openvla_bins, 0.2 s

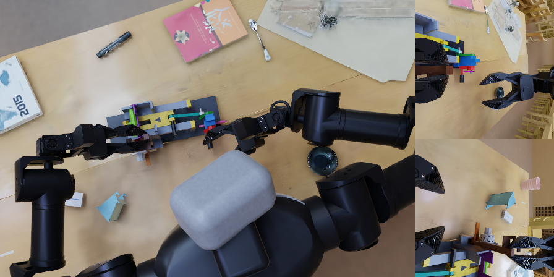R 4 42 1253, -74 37 55, -35 -92 15, 55. L -174 -2 1216, 85 -10 52, 20 97 -14, 15. Camera 1403, 0 -16 -99

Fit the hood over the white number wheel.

128 128 128 128 128 128 151 126 129 130 129 130 128 0
